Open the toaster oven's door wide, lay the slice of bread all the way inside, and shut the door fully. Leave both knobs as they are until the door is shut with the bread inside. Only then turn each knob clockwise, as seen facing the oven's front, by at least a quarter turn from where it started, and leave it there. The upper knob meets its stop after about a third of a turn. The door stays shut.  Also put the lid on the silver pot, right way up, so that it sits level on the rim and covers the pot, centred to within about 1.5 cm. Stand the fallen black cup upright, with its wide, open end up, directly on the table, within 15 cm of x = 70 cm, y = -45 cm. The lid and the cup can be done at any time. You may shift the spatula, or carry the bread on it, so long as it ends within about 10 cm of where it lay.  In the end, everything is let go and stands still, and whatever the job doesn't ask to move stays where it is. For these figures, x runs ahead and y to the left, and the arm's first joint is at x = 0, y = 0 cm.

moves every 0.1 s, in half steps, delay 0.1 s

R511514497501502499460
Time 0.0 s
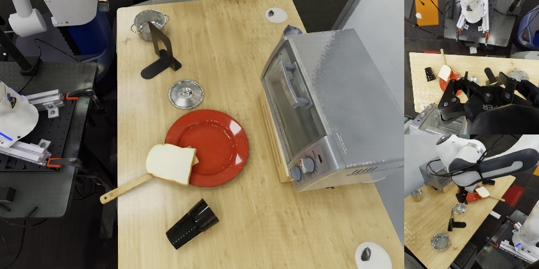C564 R440609392484596477480520596088e344519359

R523528494503506497460
R552564487507514493460
R579596477510520490460
R600624470511526489460
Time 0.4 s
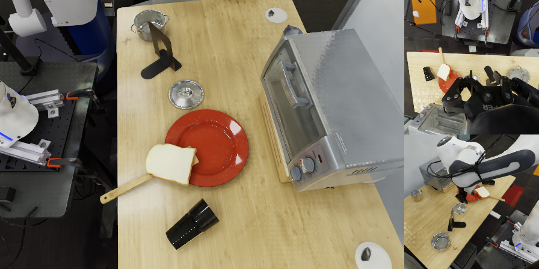C564 R444614392486597479482518597060e347519360

R611640467511530489469
R614644467513530487479
R617644467513530487488
R619642468511530486500
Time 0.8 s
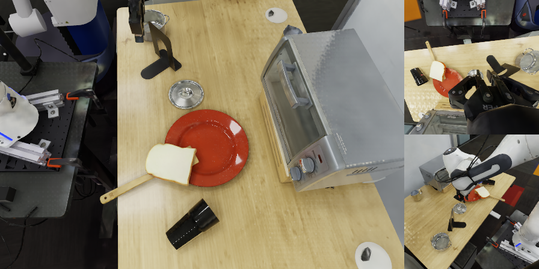C564 R459634388490599489497511599025e361519360

R620640467510530487500
R620636469510530487500
R623634472510530487500
R600620478507524490500
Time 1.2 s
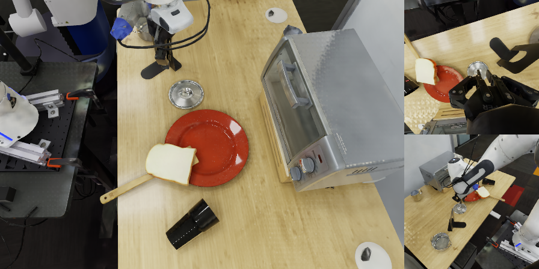C564 R475655383496600497512504599024e381524359

R578608484504518493500
R551578491501510496500
R532552496500506497500
R521524496
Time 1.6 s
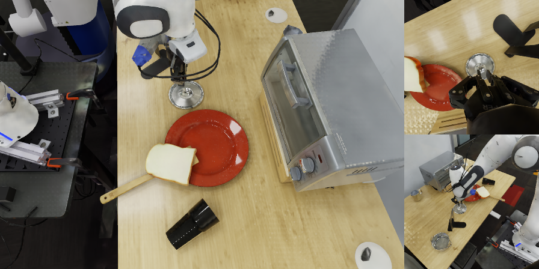C564 R484671381498600501520500598024e395531358

R517506494
R516498493
R514496491
R511498491
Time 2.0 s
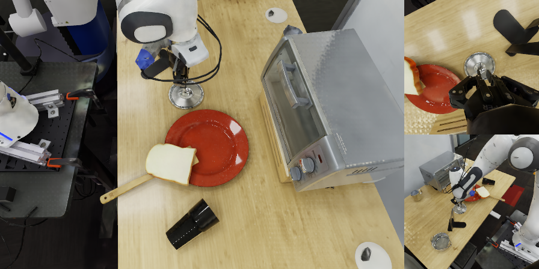C564 R485673381498600501520499598024e398533358

R508498491
R507500493
R506500494
R504500496
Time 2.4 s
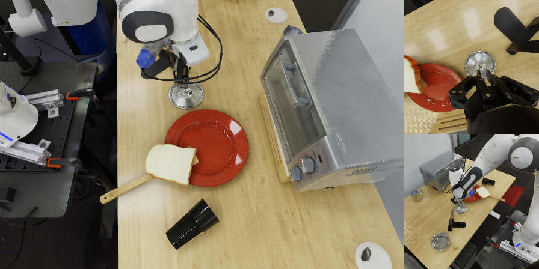C564 R486673381499600500521500598024e398533358

hold
hold
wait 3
R499508501500500500493
R497514503500500500493
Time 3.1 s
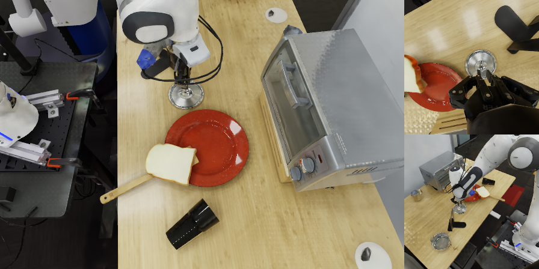C564 R486673380499600500521500598023e399533358

R496530504500500500495
R493544504
R493550504
R494552503
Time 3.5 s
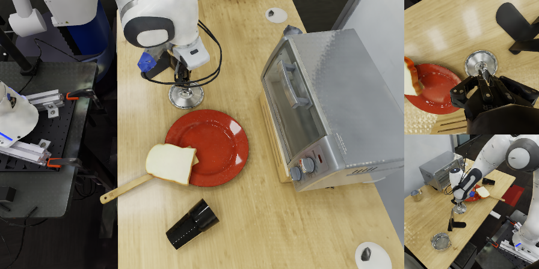C564 R486677381500600500521500598016e401534358

R496544501
R499536501
R500524503
R500516503
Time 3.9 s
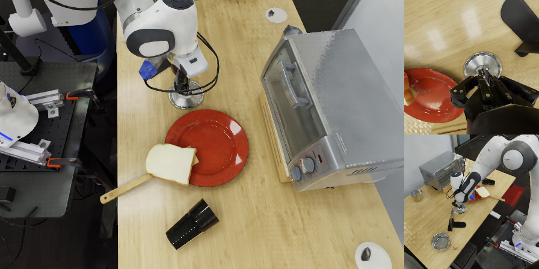C564 R485684380499600501521500598016e405538358

R501508504
hold
hold
hold
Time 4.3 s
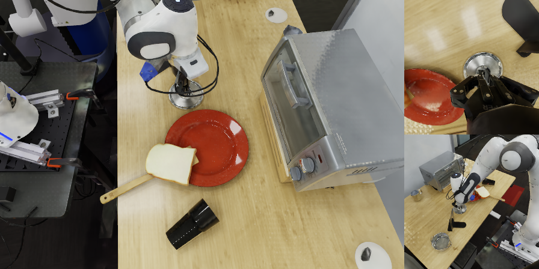C564 R486685381499600501521500598016e405538358

R499500501499498499483
R499498501499498499483
R499498501499500499487
hold
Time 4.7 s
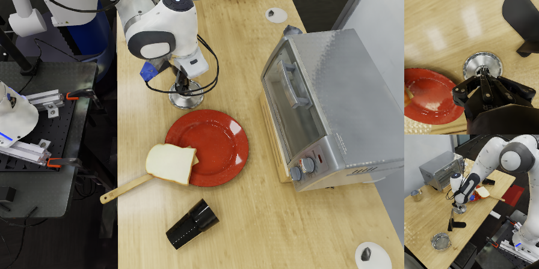C564 R486685381500600500521500598004e405539358

R497488500
R496480499
R509458511500494500497
R521438524500490500497
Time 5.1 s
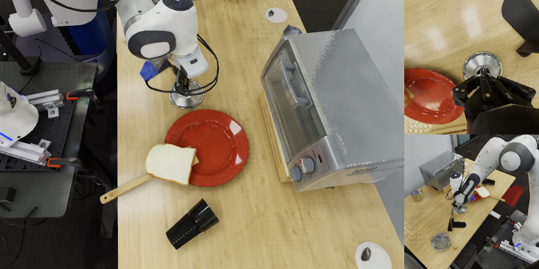C564 R486685381500600500521500598003e405538359

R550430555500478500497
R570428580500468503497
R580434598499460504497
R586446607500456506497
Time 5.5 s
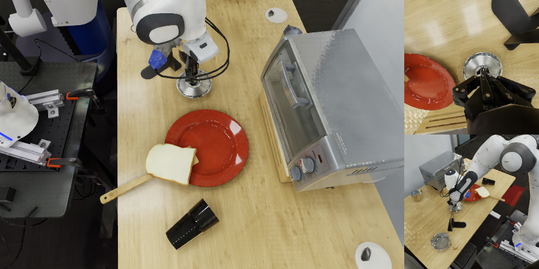C564 R494676389503600500512500599003e405538361

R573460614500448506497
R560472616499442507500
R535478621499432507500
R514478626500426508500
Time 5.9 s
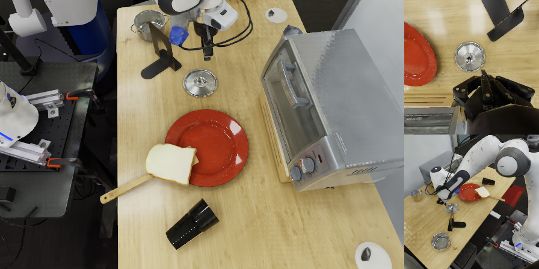C564 R505668409503600499484501599000e409543365

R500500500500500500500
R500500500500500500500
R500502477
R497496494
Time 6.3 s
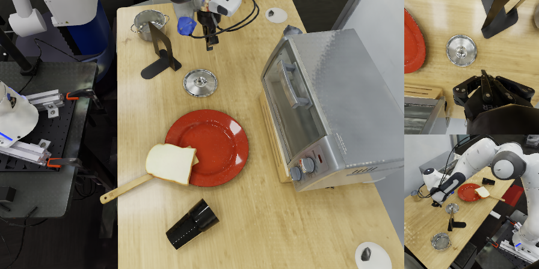C564 R506668413503600498477502597000e411545367

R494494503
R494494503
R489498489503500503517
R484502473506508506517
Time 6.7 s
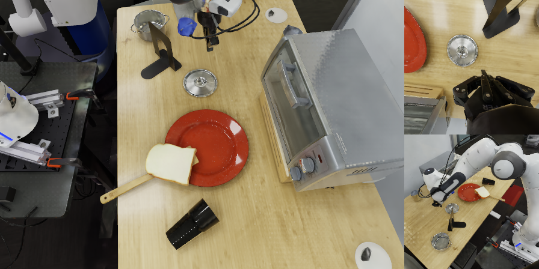C564 R506668414503600498476502597002e411545367

R471512432511524511514
R458518400517538517500
R454520390520542517500
R451516396520540517500
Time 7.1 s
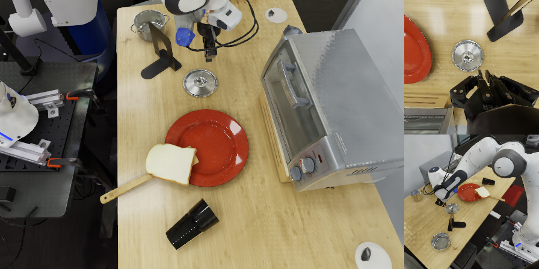C564 R504672401497600503490497599017e411545362

R457516432516530513500
R463520469511520508500
R470524499510510504500
R476530513509506503500
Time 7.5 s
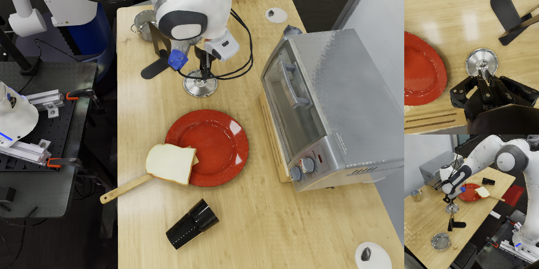C564 R500677391493599508502492600017e411544357

R482532516507504501500
R489534514506504503500
R493532513504504501500
R496528513504504501500
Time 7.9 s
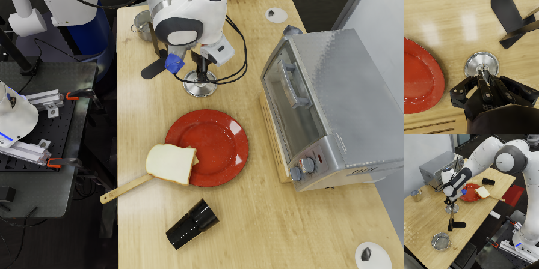C564 R498681392493599509502491600017e412545357

R497522511
R499516507
R500510506
R500506506
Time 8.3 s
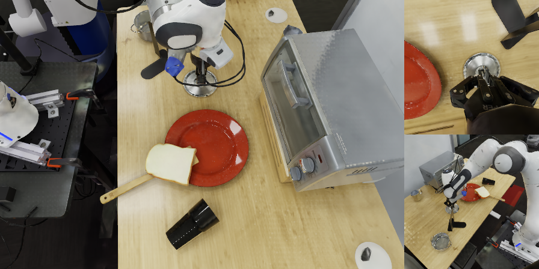C564 R497684393493599509502491600017e413546357

R500504506
R500502506
R500502506
R500502503
hold
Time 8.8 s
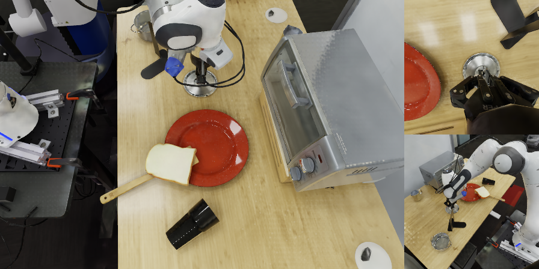C564 R497684393493599510503490599017e413546357

hold
R503504497500504500483
R506506497499506499483
R506504497499504499486
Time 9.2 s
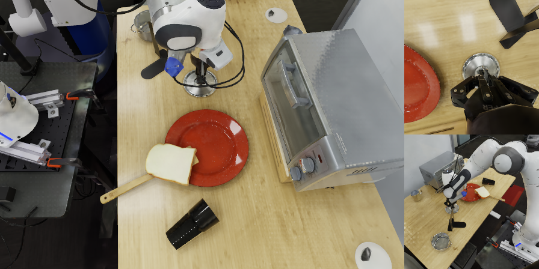C564 R497684393493599511505490599004e413546357

R504504499
R501494499
R503486497
R501464510500494500497
R499444521500486500497
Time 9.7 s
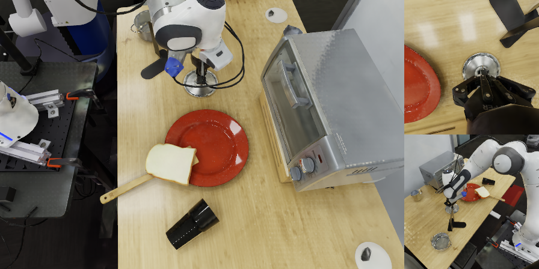C564 R498684393493599511505490599003e413546358

R489430562500464500497
R475422596499444501497
R467422619497430503497
R464426625494422503497
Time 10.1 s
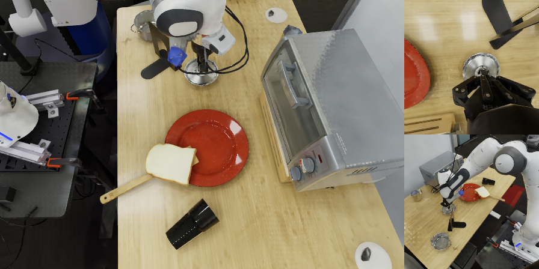C564 R497676407493599512485487598003e412545361

R458436616493418501497
R455444605493418501497
R443454592493418501497
R436460585494416500497
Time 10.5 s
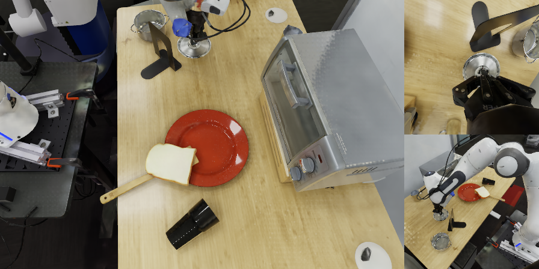C564 R490669428489599508448488585003e410544367

R420470576493416499497
R409476570493414499497
R397482562493416499497
R390484552491418497497
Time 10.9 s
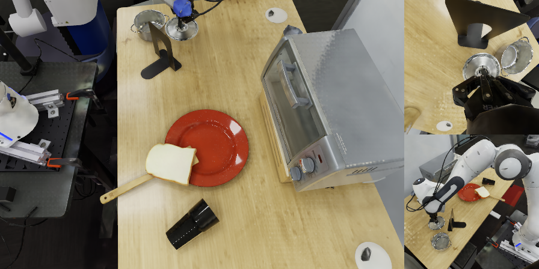C564 R477667444487599504419487557003e408543371

R398486535491428497497
R411484522490436496497
R439482505491452494497
R460480492493464496497
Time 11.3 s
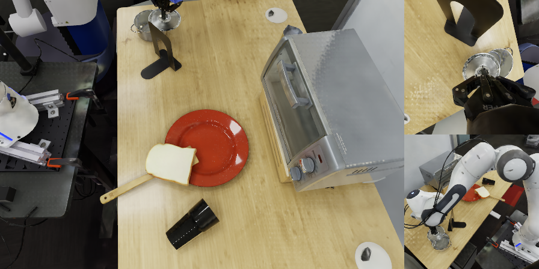C564 R463668454486599500406487532003e406542374

R483480480493476496497
R494480475493484496497
R500482472493488496497
R501482473493490496497
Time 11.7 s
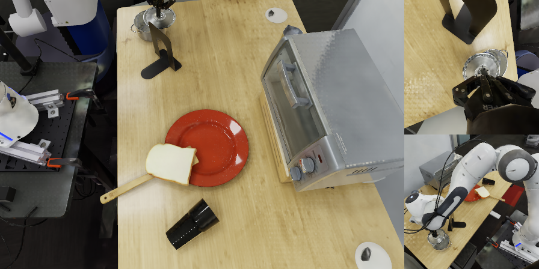C564 R460668455487599499404487523003e404541375

R501482473493492496497
R501480473493492496497
R500482477493494496497
R498486482496496496497
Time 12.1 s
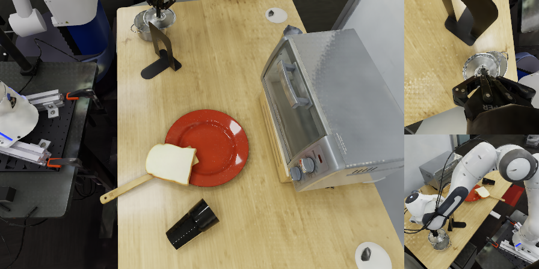C564 R460666453488599496403489521003e404541375

R499492490
R497498497
hold
R500504503
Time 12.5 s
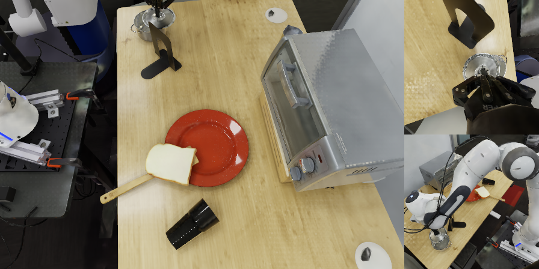C564 R459665451489599495402491519003e402539374

R501504504
R501502504
R503502506
R503502506
R503502506
R503502506
R503502506
R503502506
R503502506
R504502504
R504502504
R504502504
R503502503
R501504504
R500504503
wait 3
